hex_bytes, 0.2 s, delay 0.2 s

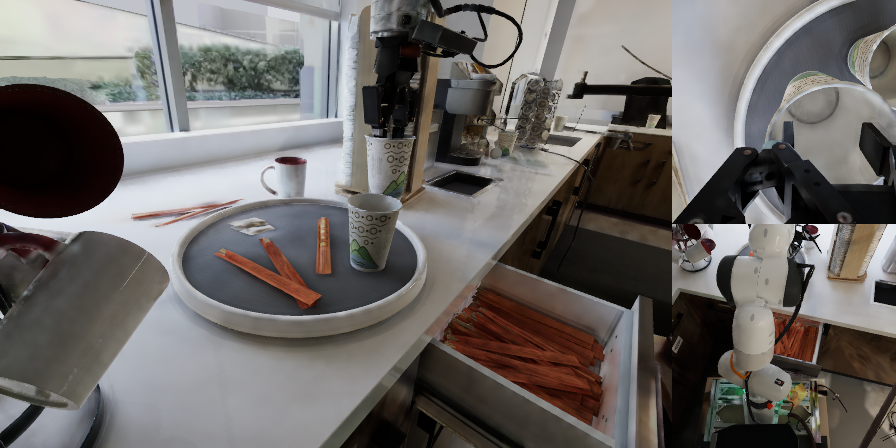R 97 105 582, 1 100 -3, -66 -2 -75, 54. Camera 515, 2 41 91, 100 -4 0

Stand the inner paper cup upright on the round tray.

8057FE8DD800800800624
